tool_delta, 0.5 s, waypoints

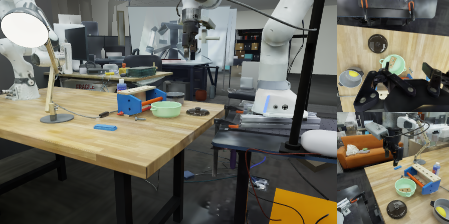R 100 47 1190, -3 98 -17, -40 -17 -90, 85. Camera 328, 0 25 97, 100 0 0

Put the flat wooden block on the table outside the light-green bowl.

R391475659517491547471
